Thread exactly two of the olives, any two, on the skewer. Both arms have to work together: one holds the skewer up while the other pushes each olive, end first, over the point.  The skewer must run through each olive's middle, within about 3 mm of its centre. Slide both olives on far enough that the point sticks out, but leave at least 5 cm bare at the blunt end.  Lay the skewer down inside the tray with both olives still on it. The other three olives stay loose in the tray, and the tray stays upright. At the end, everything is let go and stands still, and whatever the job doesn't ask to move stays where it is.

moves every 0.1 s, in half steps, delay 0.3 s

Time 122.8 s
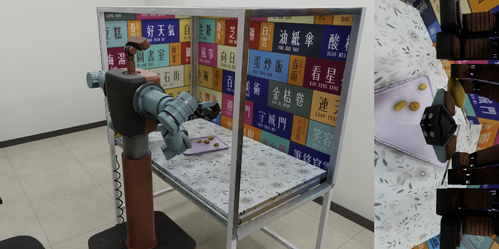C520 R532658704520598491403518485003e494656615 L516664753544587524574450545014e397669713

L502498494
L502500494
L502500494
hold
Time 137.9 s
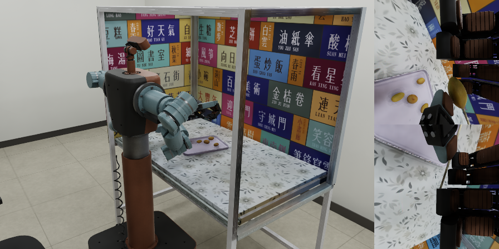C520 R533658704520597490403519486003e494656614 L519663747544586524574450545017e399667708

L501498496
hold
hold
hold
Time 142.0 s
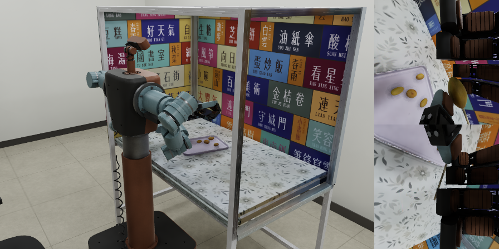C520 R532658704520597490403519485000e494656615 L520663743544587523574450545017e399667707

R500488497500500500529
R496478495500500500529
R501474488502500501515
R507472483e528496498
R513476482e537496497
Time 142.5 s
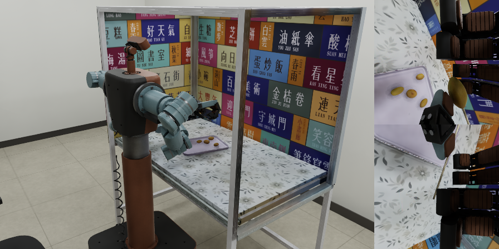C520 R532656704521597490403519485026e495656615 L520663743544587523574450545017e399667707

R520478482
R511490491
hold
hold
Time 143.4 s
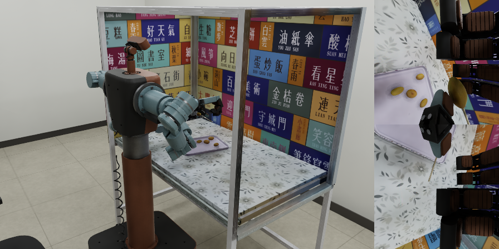C520 R534650700520598491403518485026e499656614 L520663743544587523574450545017e399667707

R496524492504504501500e513504492
R499524492502502501500e519502491
R503522495
R504524498
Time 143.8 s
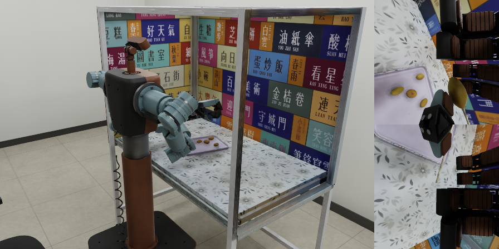C520 R533655698519598494402518488026e499658612 L520663743544587523574450545017e399667707

R504518498
R504512498
R501506498
Re509496501
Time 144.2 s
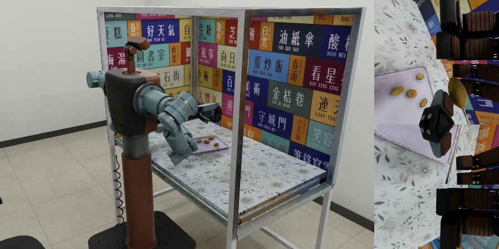C520 R534659697518598495402517489026e501658610 L520663743544587523574450545017e399667707

Re510496503
hold
hold
hold
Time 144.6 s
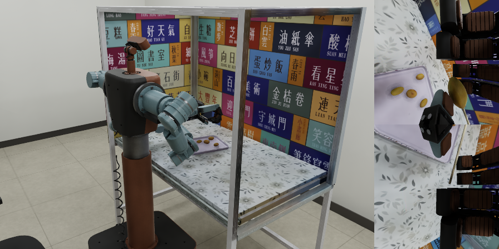C520 R534660697518598495402518489026e502658610 L520663743544587523574450545017e399667707

R499498502
R499496502
R498492499498502499500
R496492499497502498500
R494494501
R497496500
Re511492508
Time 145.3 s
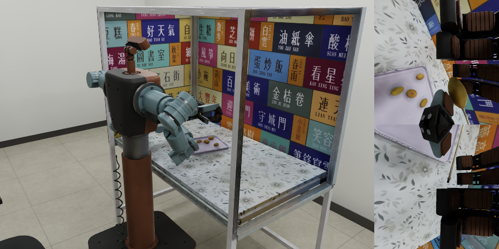C520 R534659697519598494402518490026e502658611 L520663743544587523574450545017e399667707

Re510492507
hold
hold
hold
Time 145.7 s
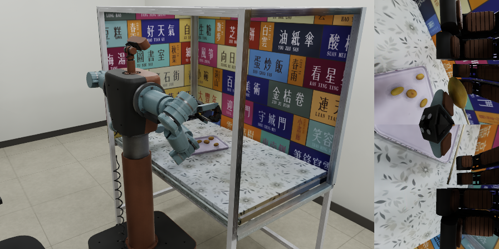C520 R533658697519598493402519489027e502657612 L520663743544587523574450545017e399667707

R500500500498502499478
R500500500498500499478
hold
hold
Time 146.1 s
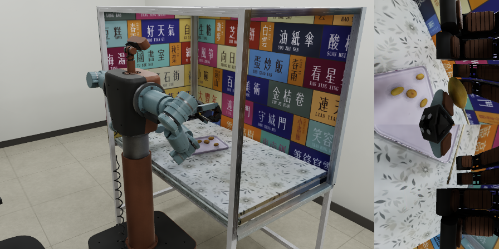C520 R533659697520598492402519490005e503657612 L520663743544587523574450545017e399667707

hold
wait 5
R500500500499500502527
R500500500500500500527
R500498500502500501511
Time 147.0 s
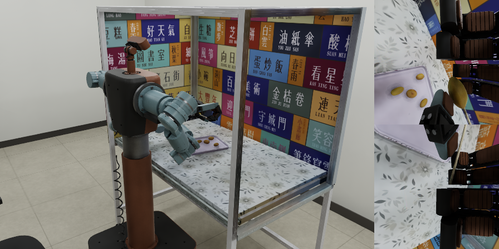C520 R533658697519598493402519489004e503657612 L520663743544587523574450545017e399667707

hold
hold
hold
hold
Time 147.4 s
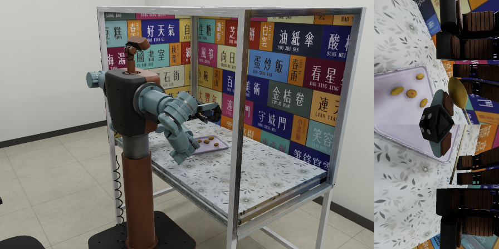C520 R533658697519598493402519489027e503656612 L520663743544587523574450545017e399667707

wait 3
R499492502
R497484500
R496476502
R498470503
R501468506
R504468505e517478517
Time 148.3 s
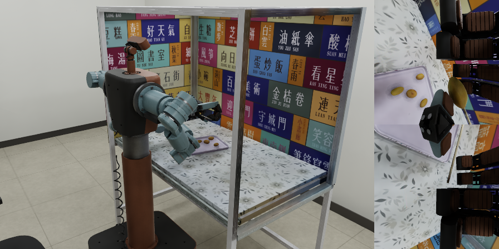C520 R533655697519598492402518489027e503655613 L520663743544587523574450545017e399667707

R503476502e519480514
R505482503
R503492502
hold
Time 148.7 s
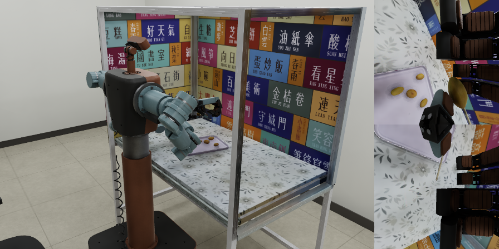C520 R533649698519598493402518489027e504653616 L520663743544587523574450545017e399667707

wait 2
R498506499498500499500
R496512499497498498500
R496518499496494499500
R496522499494494501500
R500524497
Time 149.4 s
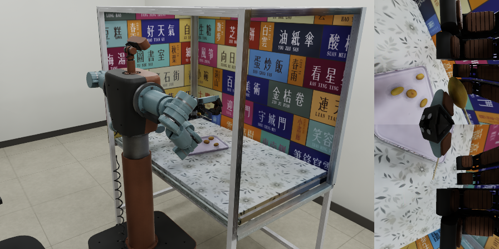C520 R533649698519598492402518489027e505652616 L520663743544587523574450545017e399667707

R502524497e516502492
R504518498e516498494
R504508498
R500504500
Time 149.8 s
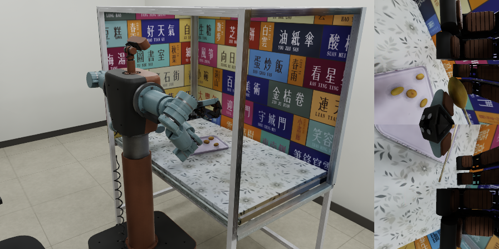C520 R533654698519598490403518485027e506653614 L520663743544587523574450545017e399667707

hold
hold
hold
R500500500498498499478
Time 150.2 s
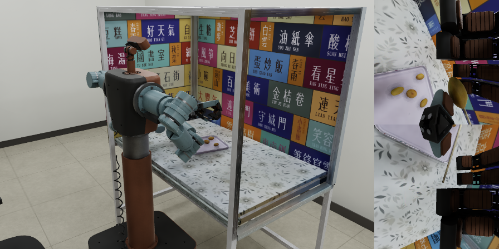C520 R533655698520598490403518486027e508653614 L520663743544587523574450545017e399667707

R500500500498498499478
hold
hold
hold
hold
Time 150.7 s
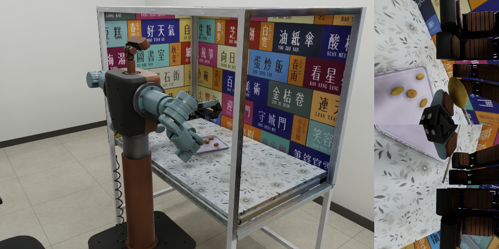C520 R533655698520597490403518485005e508653614 L520663743544587523574450545017e399667707

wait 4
L499500502504502501500
L499500502507504500500
L502500501509508501500
L502498501510510503500
L499498502513508502500
L499500502513510502500
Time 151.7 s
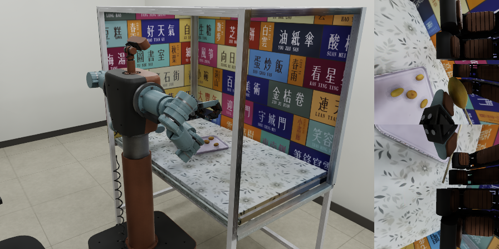C520 R533655698520597490403518485005e508653614 L520663744545586525575449541017e398668710

L500500503510508503500
L500500503509504501500
hold
hold
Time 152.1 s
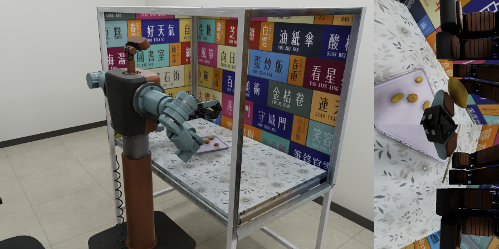C520 R533655698520597490403518485005e508653614 L520663744545584529579447532016e397670717

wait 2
L498500499
L501500496
hold
L501498498
L501498496
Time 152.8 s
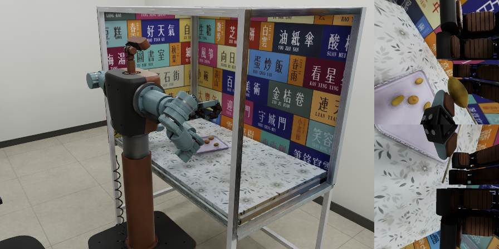C520 R533655698520597490403518484005e508653614 L520663744545584530579447530016e397670719

hold
L501500496
L501500496
hold
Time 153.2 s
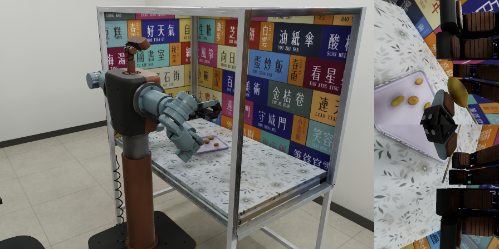C520 R533655698520597490403518484005e508653614 L520663744545584531579446530016e397670718

L501498496
L502498494
L501500496
L501500496
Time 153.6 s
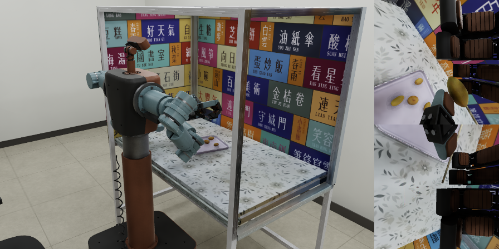C520 R533655698520597489403519485005e508653614 L520663743545584531579447530016e397670718

L501498496
L501498496
hold
hold
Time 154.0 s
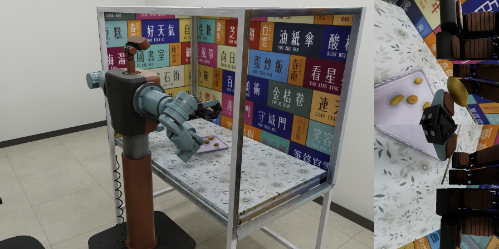C520 R533655698520597489403519485005e508653614 L520663742545584531579447530016e397670717

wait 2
L499500502500500500496
L499500504
L499500504
L498502506
L499500504
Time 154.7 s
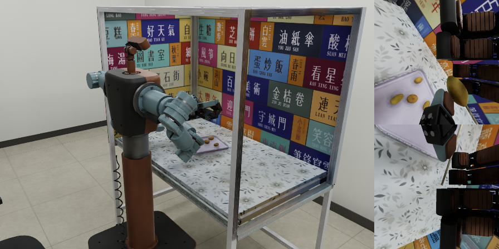C520 R533655698520597489403519485004e508653614 L520663742545584531579447530015e397670717

hold
hold
hold
hold
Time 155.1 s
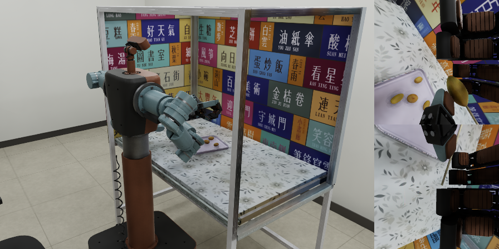C520 R533655698520597489403519485004e508653614 L520663742545584531579447530014e397670717

hold
L500500497
L501500496
hold
L501500498
L501500496
hold
L501500496
L501500496
hold
L502498497
L502498494
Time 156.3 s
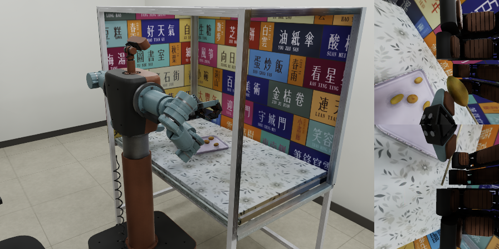C520 R533655698520597489403519485004e508653614 L520663742545584531579447530014e397669717

L501500496
L501500496
L501498496
hold
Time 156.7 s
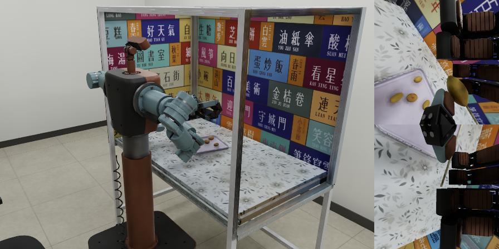C520 R533655698520597489403519485004e508653614 L521663741545584531579446530014e397669716

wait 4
L501500498
L501500496
L502500494
L502500494
hold
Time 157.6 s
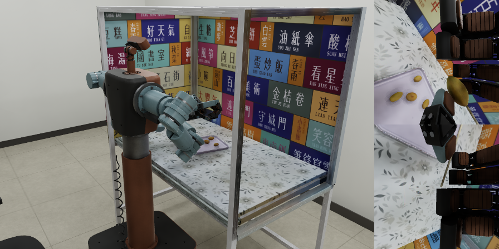C520 R533655698520597489403519485004e508653614 L521663740545584531579447530014e397669716

L500500497
L501500496
L502500497
L502500497
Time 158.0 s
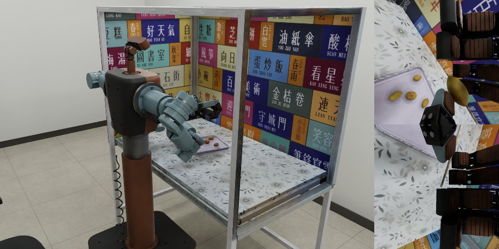C520 R533655698520597489403519485004e508653614 L521663739545584531579447530014e397669715

L502498494
L501498496
L501500496
L501500496
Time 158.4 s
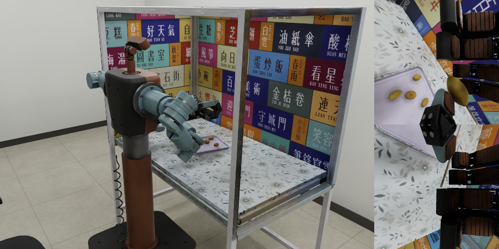C520 R533655698520597489403519485004e508653614 L521662738545584531579446530014e398669714

hold
L501500498
L501500496
L502500494
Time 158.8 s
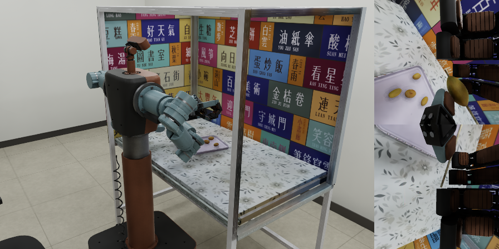C520 R533655698520597489403519485004e508653614 L521662738545584531579447530014e398669714

L502500494
hold
hold
hold
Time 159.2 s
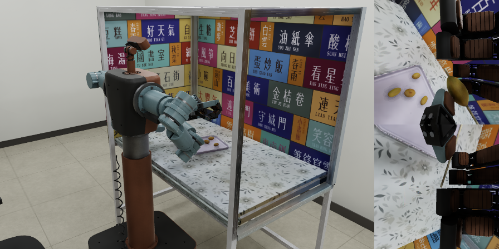C520 R533655698520597489403519485004e508653614 L522662737545584531579446530014e398668713

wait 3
L502500497
L501498496
L501498496
L501500496
L501500496
